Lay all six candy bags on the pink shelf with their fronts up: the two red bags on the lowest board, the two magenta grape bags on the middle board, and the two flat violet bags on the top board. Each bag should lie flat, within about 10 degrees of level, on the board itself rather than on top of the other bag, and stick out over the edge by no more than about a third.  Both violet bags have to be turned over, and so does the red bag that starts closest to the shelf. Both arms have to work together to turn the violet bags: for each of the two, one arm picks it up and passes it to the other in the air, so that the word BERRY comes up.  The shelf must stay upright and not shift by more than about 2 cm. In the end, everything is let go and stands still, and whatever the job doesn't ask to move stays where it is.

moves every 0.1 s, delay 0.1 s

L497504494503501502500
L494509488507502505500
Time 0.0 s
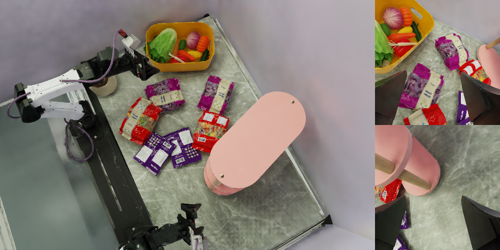C573 R515788252588537531513544411086 L468774396584528547554463425085

L488516477513504508500
L484518468519507511500
L479522459525510513500
L475526456529512515500
L473532453532515515500
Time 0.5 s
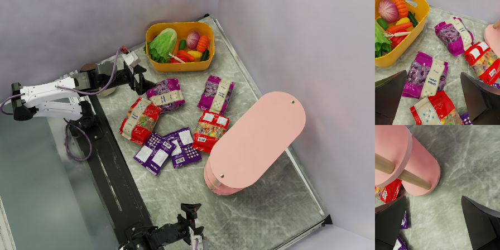C573 R515788252588537531513544411086 L462784381587530540545485412085

L472534453534517515500
L472534454535519513493
L473532454535521512493
L474532456536523511492
L475531457536525510500
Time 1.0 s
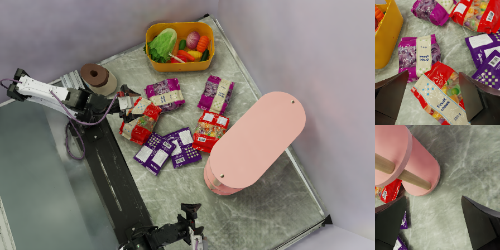C573 R515788252588537531513544411086 L453797359593531520513522403079

L476530459537525508500
L477528460538525506500
L478526462539525504500
L480526464540524503500
L482524467541522501500
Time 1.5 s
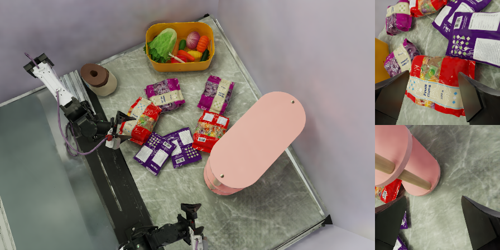C573 R515788252588537531513544411086 L442809338593536493471561426077

L483522467541521499500
L485519468541520496500
L486516469540520493500
L490515473535517491500
L494513476530514490500
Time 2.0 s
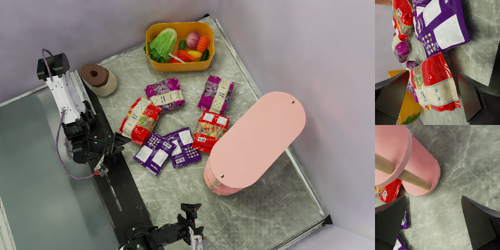C573 R515788252588537531513544411086 L434822324587547484451587488077

L501514483521509491500
L505515487513505492500
L506506493505502493500
L505498494500500494500
L504491497498499494500
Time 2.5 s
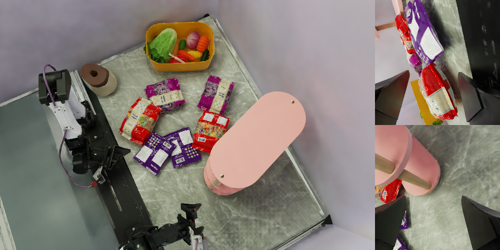C573 R515788252588537531513544411086 L434829320587546484455589512077

L503491499498498495500
L503493501499498496500
L502494502500498496500
L502494503500498496500
L502494503500498496500
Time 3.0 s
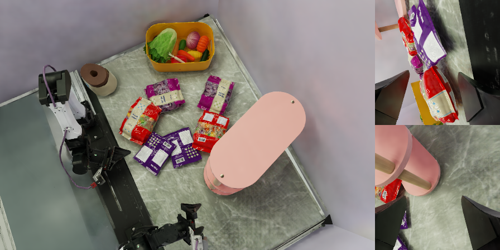C573 R515788252588537531513544411086 L434829318588545483456589511077

L502495504500498496500
L502495504500498497500
L502495504500498497500
L502494504500497497500
L502494503500497497500
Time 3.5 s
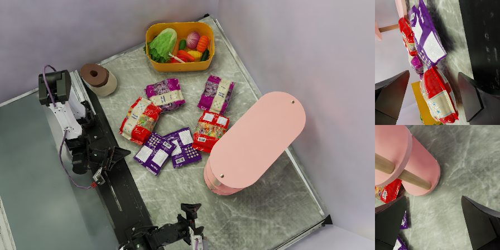C573 R515788252588537531513544411086 L434829318588545482457589511077

L501494503500498497500
L502494503500498497500
L502494504500497497500
L502494503500497497500
L502494503500497497500
L502494503500497497500
L502494503500497497500
L502494503500497497500
L501495503500498497500
L501496502
L501497501
hold
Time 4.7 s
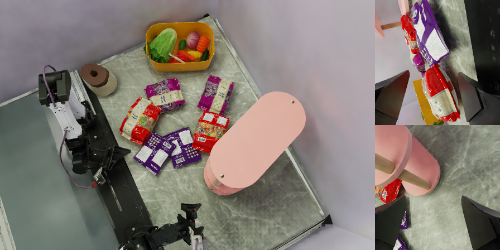C573 R515788252588537531513544411086 L435828319589543484459590511077

hold
hold
L504506501
L509513502499501500500
L515517501499502500500
L520518499500504500500
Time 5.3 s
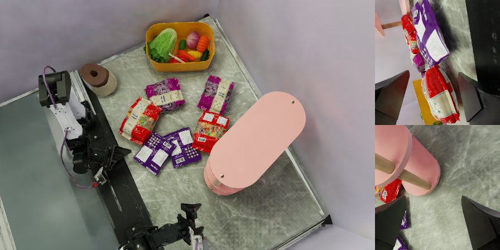C573 R515788252588537531513544411086 L436829320590542485460591510077

L523512491498506501500
L524506485496507501500
L525501482496508501500
L523502482497508501500
L523502482498509501500
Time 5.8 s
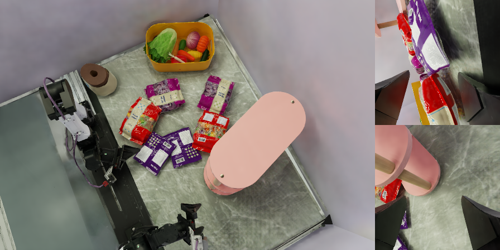C573 R515788252588537531513544411086 L446833322590541486460591511077

L523502481498509501500
L523502480498509502500
L523502479497509502500
L516502480497508502500
L510502482497508502500
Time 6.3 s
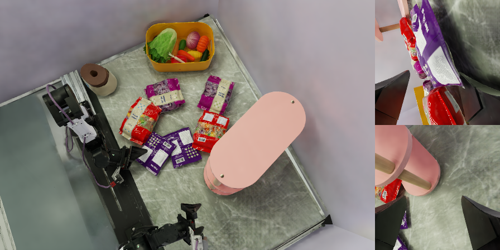C573 R515788252588537531513544411086 L453833321590541485461591512076

L505502483498507502460
L504502484497507502460
L504501486497505502460
L505499487497504501461
R498501502498496500500 L506497488497504500465
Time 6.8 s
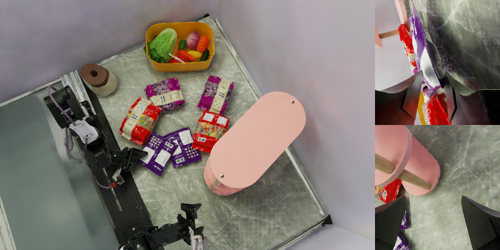C573 R515788252588537531513544411086 L453834319588543482459590514021

R496501504496493500500 L507497488497503500480
R492502507492487500500 L507496488497503500484
R490502509489482499500 L507496487497503500484
R486501513487475498500 L506496488497503500484
R484499515486470497500 L506497488497503500490
